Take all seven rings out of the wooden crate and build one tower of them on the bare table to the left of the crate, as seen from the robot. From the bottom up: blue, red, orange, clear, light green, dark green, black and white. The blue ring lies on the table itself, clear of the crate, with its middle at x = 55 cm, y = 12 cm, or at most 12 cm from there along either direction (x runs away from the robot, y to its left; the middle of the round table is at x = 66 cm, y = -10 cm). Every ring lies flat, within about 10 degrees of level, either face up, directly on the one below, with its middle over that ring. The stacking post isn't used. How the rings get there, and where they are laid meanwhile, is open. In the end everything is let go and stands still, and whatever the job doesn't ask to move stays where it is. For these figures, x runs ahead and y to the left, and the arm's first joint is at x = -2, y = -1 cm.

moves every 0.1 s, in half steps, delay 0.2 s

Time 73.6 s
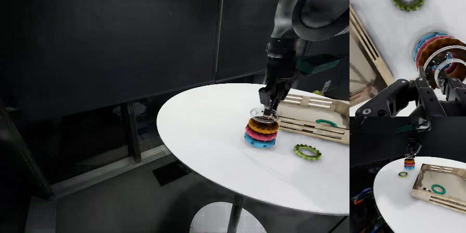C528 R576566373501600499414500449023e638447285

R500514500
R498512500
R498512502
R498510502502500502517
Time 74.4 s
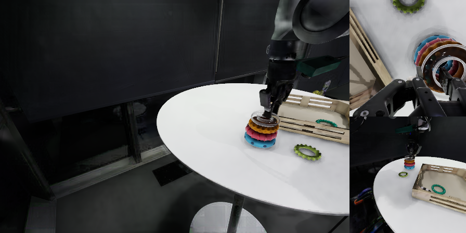C528 R576568372501600499414500449039e638447286

R498462502
R507428494500500500505
R514396487500500500506
R539406461500500500515
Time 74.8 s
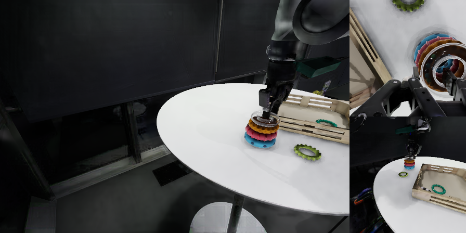C528 R576566373500600500414500449040e639446284

R560428443498500498511
R570456432498500498508
R574496425497500496512
R574524423497500496512
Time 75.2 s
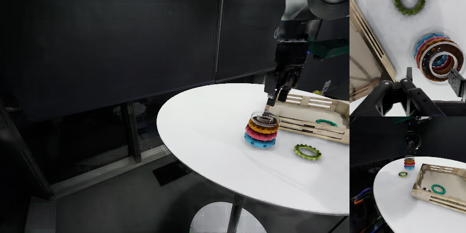C528 R580556370499600501413499450056e645444278

R571540428498500498512
R565554438500500500518
R560560445502500502512
R553558452502498502509
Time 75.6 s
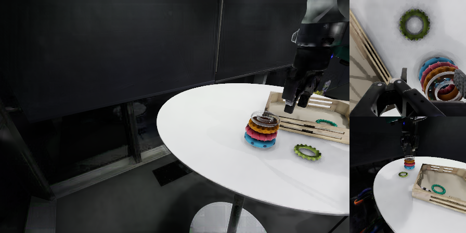C528 R589561360500600499413500451070e650442272

R542542465
R534534475502498500509
R525530485502498502509
R523528491502498502507
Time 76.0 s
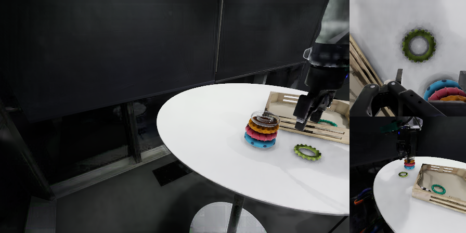C528 R594570354500600499413500451082e651442270

R521526494
R518524496
R516520499
R515520501
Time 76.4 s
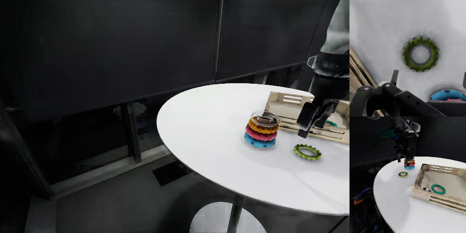C528 R596575352500600500413500450089e652442270

R515520503
R515520503
R513518503
R511512506
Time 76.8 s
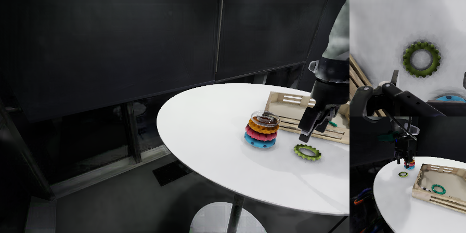C528 R597577351500600500413500450089e651442271

R509508506
R509504506
R509502506
R509500506
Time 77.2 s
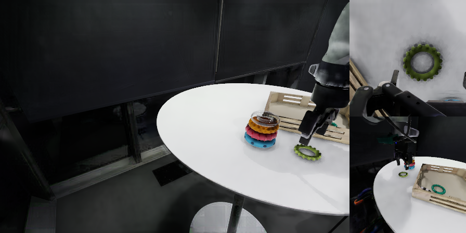C528 R597579350500600500413500450089e651442271

R510500508
R508500507
R505500503
hold
hold
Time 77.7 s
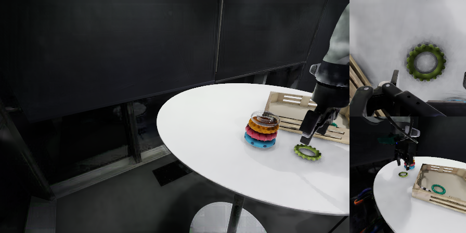C528 R599579351500600500413500450089e651442272

hold
hold
hold
hold
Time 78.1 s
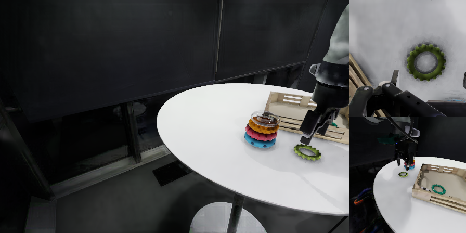C528 R598579351500600500414500449089e650442272

hold
R500522500
R502546500
R502562498
R502568498
R500554500
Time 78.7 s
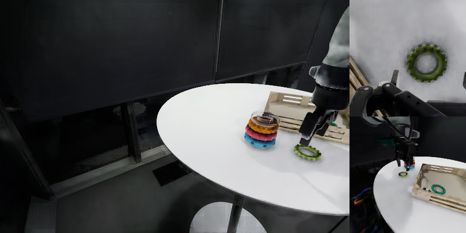C528 R599583351499600500414500450089e649442274

R498536502
R496518503
R496506503
R496500503
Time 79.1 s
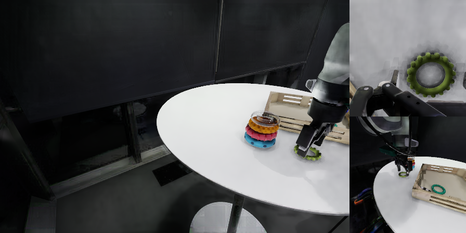C528 R599590351500600500414500449089e646444278

R496498503
R496498503498502500495
R496498503498502500495
R496498503498502500492
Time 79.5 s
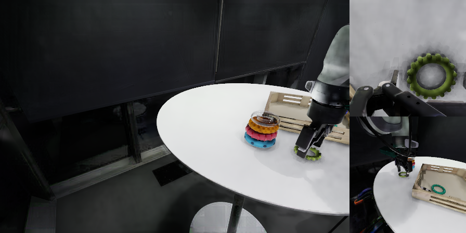C528 R599590351500600500414500449088e645444279

R496498503
R496500501498502500491
R498500498498502500494
R500502498498500500460
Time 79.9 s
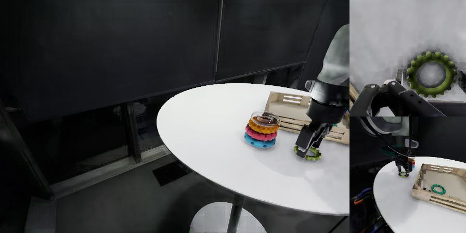C528 R599590351500600500414500450079e645444279

R500500498498500498460
R500500498500500498460
R500500498500500498460
R502500498500500500460
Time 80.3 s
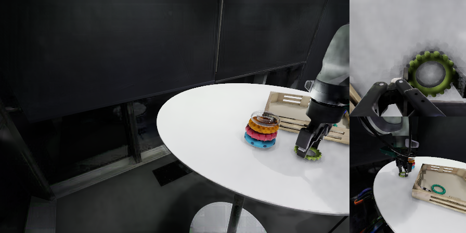C528 R599590351500600500413500451065e645444279

R502500498500500500460
R502486498
R502474498
R498448498
R496422501
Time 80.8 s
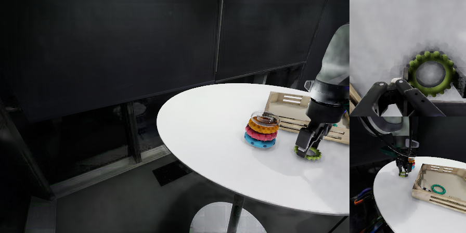C528 R599590351500600499413500451065e645444279

R487388505
R479362508
R468348515
R459346521
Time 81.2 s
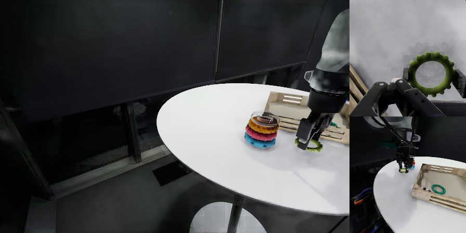C528 R597579353500600498413499450065e649442274

R450352525
R441362531
R428376537
R418388546
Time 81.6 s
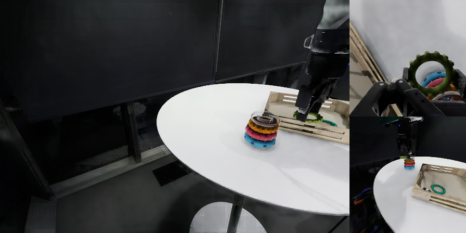C528 R590557357499600499414499449065e653441267

R411434551
R407478556
R419512552
R437550540497504496490
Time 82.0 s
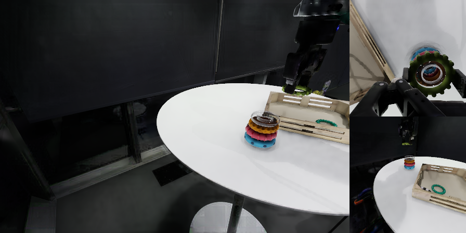C528 R579542363499600501414499449065e650442270

R455566530498504498490
R468568523
R473560520
R479540517502506502490
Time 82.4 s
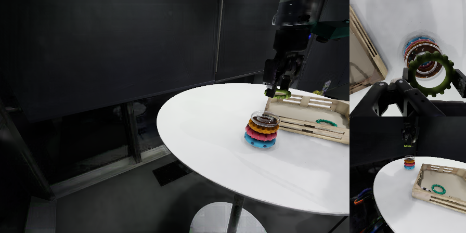C528 R573551367501600498415500448065e643444278

R482530512503506504490
R484522510505506503490
R484520510505506505490
R486520509505506503490
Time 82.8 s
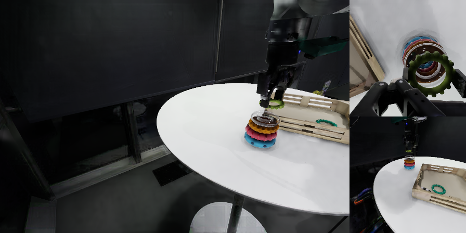C528 R572557368502600497414500448065e640445281

R487520507505504503490
R489522506505504503490
R489520504505504503490
R491518504505504503490
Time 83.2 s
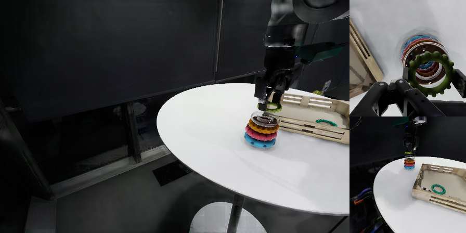C528 R571560368502600497414500449065e639446283

R491512504505504503490
R493506504505504505490
R493502504507504505490
R492500502507504505490
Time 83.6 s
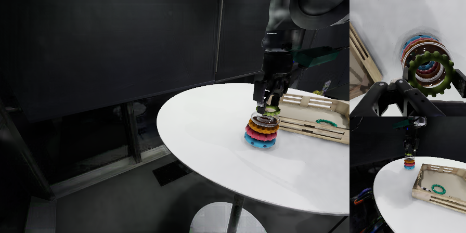C528 R571562368502600497414500448065e638447284

R494502501505504503490
R494502499505504503490
R496500499505504503490
hold
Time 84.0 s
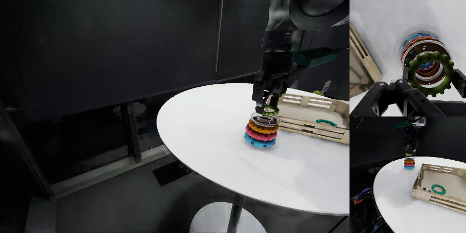C528 R570562369501600498414500449065e638447284

R502498498
R506496499
R506494499
R506494499
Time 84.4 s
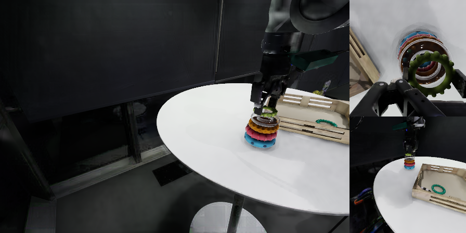C528 R569563369500600499413500450065e638447284

R504496499
hold
hold
hold
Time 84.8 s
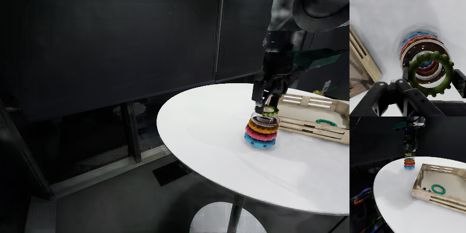C528 R570562369500600500413500450065e639446283

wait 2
R500504502
R502508502
R502512502
R503516504
R501516504
R499516504
R497512505
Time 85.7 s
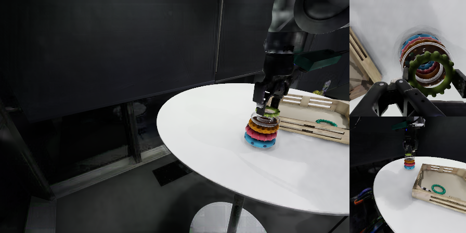C528 R571563368500600500413500451065e639446283

R495510507
R495508507
R495506507
R495506507500500500517
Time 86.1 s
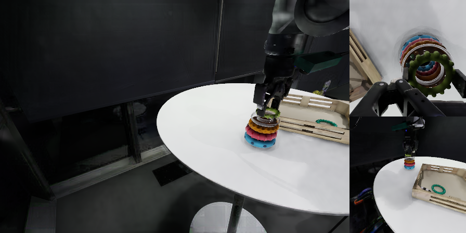C528 R571564368500600500413500451065e639446283

R495506507500500500517
R497504507500500500517
R497502505500500500511
R499478504
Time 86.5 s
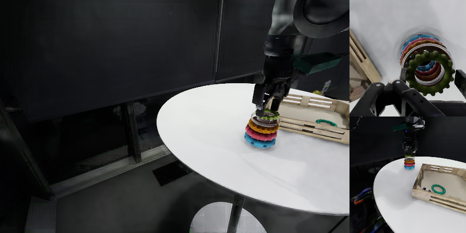C528 R571564368500600500413500451075e639446283

R499458504
R527436511
R559420510
R588428512
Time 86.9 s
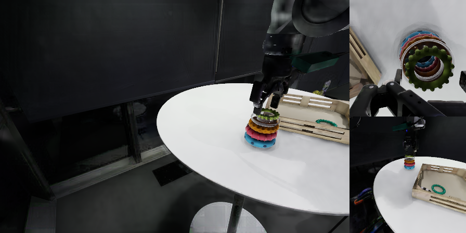C528 R569562370499600501413499451082e639446283

R607442512
R613460511
R616480507495496497500
R613492503495496497500
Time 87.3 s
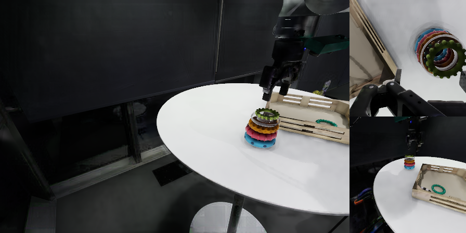C528 R581553375499600501412500452082e644444280

R611496501495496497500
R610500500
R611504501
R609506502
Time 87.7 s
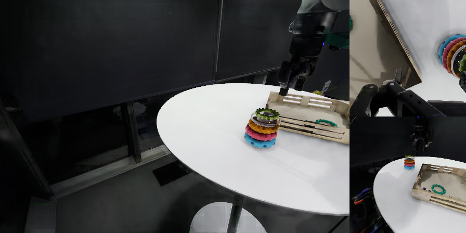C528 R595553379499600500412499452082e648444279

R607512504
R606516507
R604518507
R600524510
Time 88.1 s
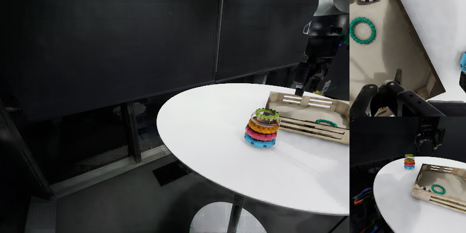C528 R610556382500600499412499452082e650443279

R598528510
R596534511
R590544512
R586554513
